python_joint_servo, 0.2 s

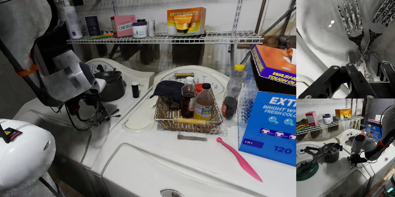R joints 15 -5 4 -159 -41 163 85, 391 137 8, 23 -12 -97, 45 89 0, 29. Camera -17 -358 452, 74 44 -51, 47 -88 -7
arm.servo_j([0.262, -0.080, 0.061, -2.783, -0.711, 2.840, 1.485])
arm.gripper.move(0.029)

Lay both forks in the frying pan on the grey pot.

arm.servo_j([0.261, -0.072, 0.065, -2.783, -0.714, 2.840, 1.492])
arm.gripper.move(0.027)
